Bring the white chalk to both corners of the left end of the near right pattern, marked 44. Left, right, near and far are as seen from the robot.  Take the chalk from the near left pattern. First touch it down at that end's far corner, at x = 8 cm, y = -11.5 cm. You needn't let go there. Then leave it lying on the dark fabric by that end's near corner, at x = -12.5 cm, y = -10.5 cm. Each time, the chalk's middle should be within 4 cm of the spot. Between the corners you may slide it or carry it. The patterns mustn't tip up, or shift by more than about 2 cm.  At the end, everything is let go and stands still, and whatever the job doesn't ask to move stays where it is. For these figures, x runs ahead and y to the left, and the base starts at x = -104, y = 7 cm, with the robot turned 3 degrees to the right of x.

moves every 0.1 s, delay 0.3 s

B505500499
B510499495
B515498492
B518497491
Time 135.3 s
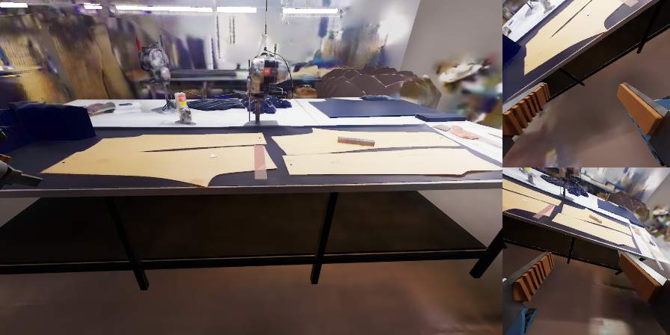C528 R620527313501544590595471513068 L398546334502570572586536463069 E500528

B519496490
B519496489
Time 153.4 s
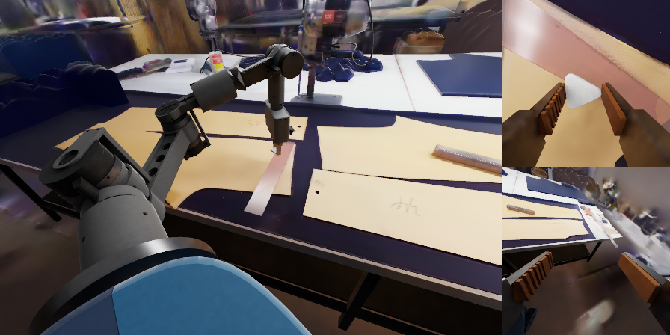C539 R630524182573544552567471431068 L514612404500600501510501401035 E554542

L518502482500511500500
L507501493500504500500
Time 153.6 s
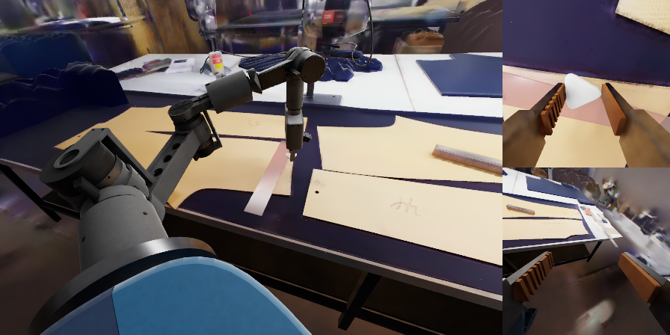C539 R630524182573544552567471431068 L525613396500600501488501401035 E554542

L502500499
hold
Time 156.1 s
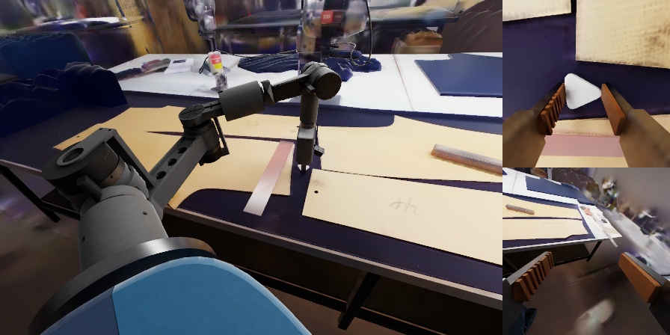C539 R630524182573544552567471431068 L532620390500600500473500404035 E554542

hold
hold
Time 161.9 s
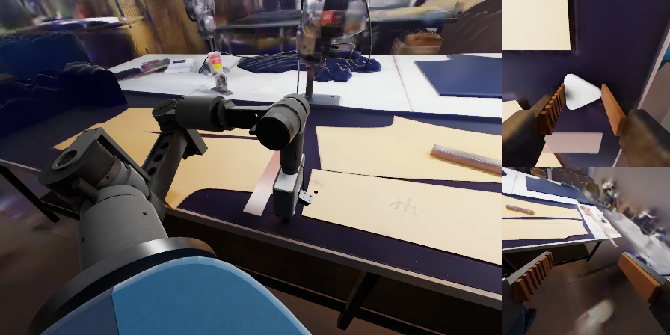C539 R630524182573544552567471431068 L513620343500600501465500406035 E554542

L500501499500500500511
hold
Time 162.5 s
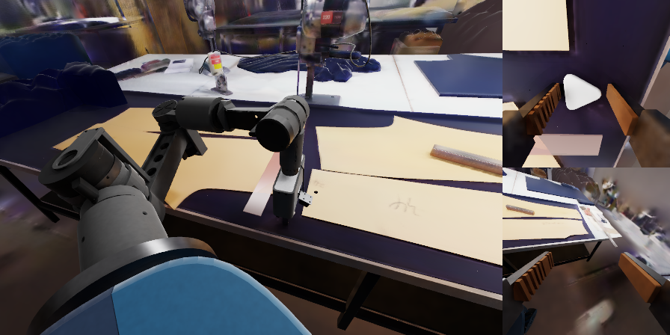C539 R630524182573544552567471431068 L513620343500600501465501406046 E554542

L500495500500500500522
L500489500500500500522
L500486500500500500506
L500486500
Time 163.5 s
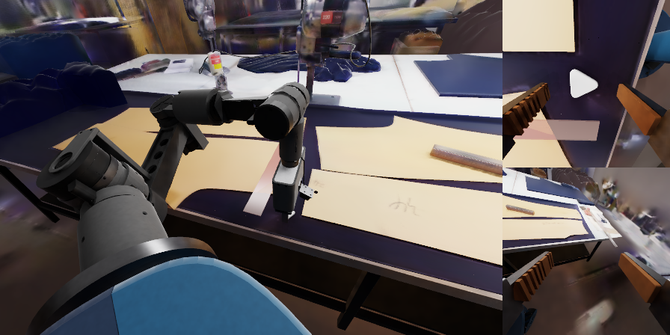C539 R630524182573544552567471431068 L513614343500600501466501406068 E554542

L490470507500493501500
L481447509500488500500
L473437506500487499500
L472442501499490499500
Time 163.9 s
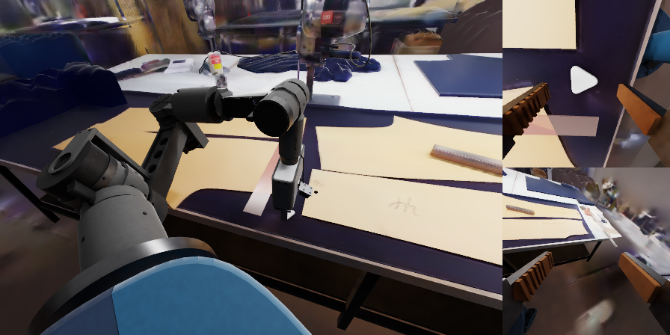C539 R630524182573544552567471431068 L512611344500600501468501405068 E554542

L481462499499494499500
L493485499
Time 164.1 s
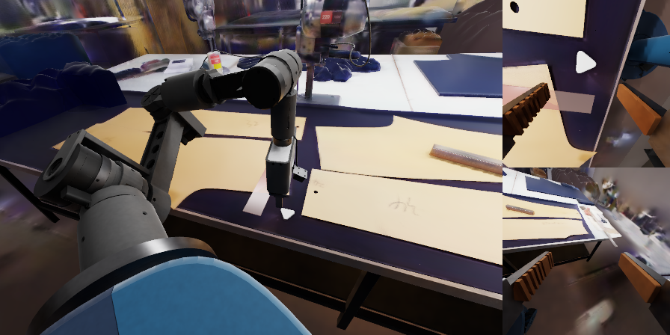C539 R630524182573544552567471431068 L507599345499600501477501403068 E554542

L499497500
hold
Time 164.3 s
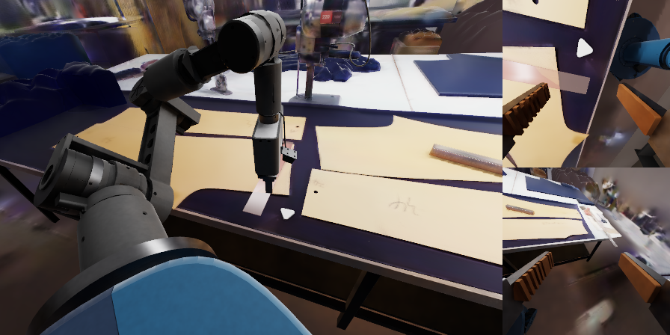C539 R630524182573544552567471431068 L502588346500600500484500401068 E554542

hold
hold
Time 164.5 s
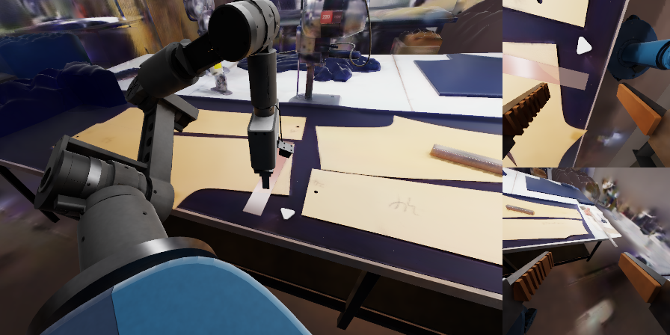C539 R630524182573544552567471431068 L501586345501600500485500401068 E554542

hold
hold
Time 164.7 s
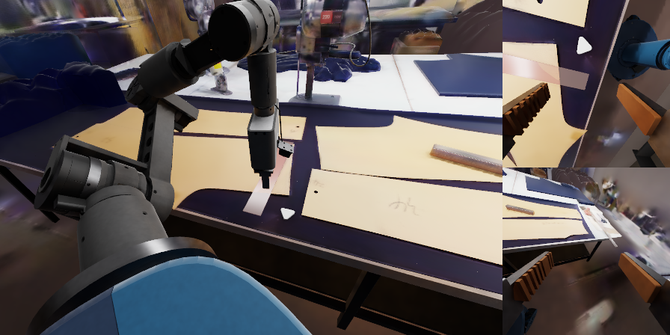C539 R630524182573544552567471431068 L501585345501600500485500401068 E554542

hold
hold
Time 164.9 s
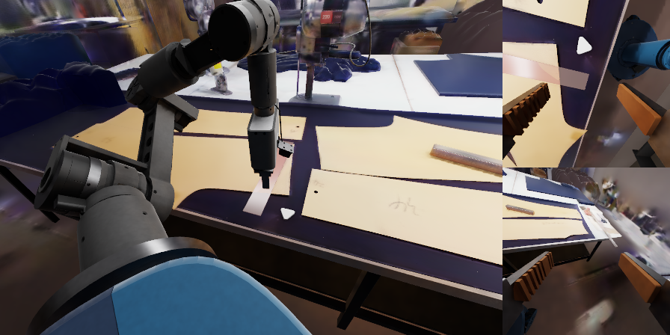C539 R630524182573544552567471431068 L501585345501600500485500401068 E554542

hold
hold
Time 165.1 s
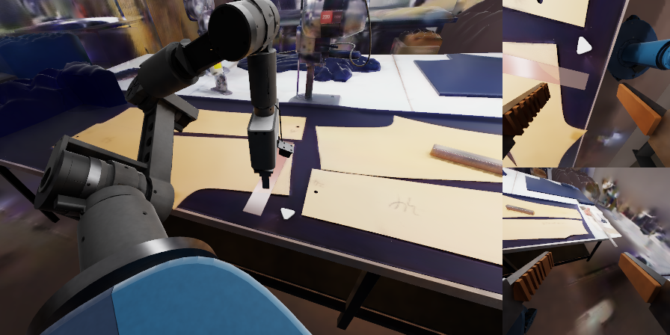C539 R630524182573544552567471431068 L501585345501600500485500401068 E554542

hold
hold
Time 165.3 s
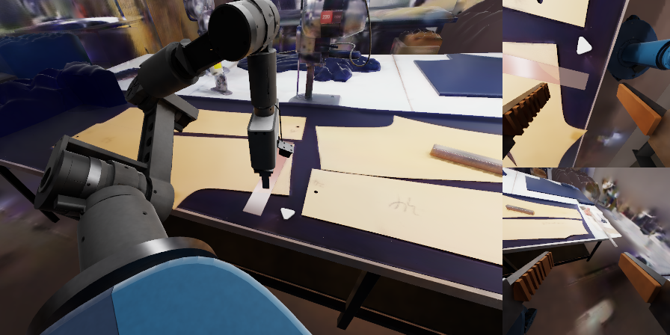C539 R630524182573544552567471431068 L501585345501600500485500401068 E554542

hold
hold
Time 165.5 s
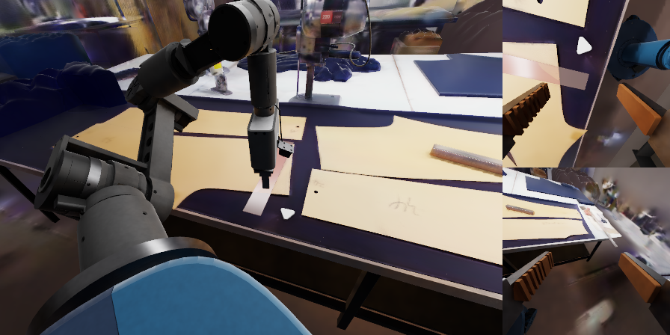C539 R630524182573544552567471431068 L501585345501600500485500401068 E554542

done
